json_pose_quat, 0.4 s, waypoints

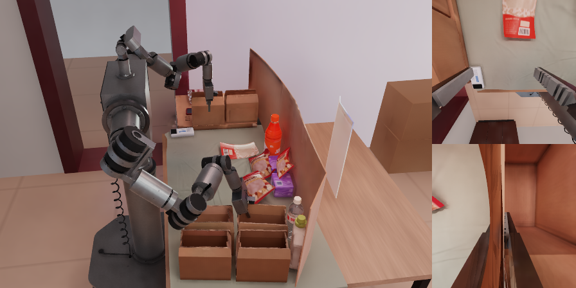R 464 -297 140, 33 -8 -94, -22 -98 1, 4. L 385 431 282, 1 -2 -100, -1 -100 2, 78. Camera 154 -1491 1347, 12 82 -56, 99 -14 0
{"right": {"position": [0.464, -0.297, 0.140], "rotation": [0.023, 0.979, -0.108, 0.173], "gripper": 0.004}, "left": {"position": [0.385, 0.431, 0.282], "rotation": [0.009, 1.000, -0.006, 0.005], "gripper": 0.078}}

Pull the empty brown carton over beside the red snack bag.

{"right": {"position": [0.490, -0.201, 0.205], "rotation": [0.021, 0.979, -0.106, 0.173], "gripper": 0.000}}
